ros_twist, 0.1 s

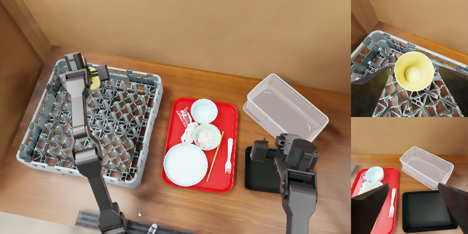R 346 -246 313, 76 1 -65, 2 -100 0, 86. L 549 508 175, 60 28 -74, 43 -90 1, 86. Camera 22 31 1158, 38 7 -92, 19 -98 0

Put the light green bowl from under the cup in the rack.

right_twist: {linear: {x: 0.000, y: 0.000, z: 0.000}, angular: {x: 0.00, y: 0.00, z: 0.00}}
right_gripper: {position: 0.086}
left_twist: {linear: {x: -0.002, y: -0.055, z: 0.184}, angular: {x: 0.10, y: -0.28, z: -0.10}}
left_gripper: {position: 0.086}
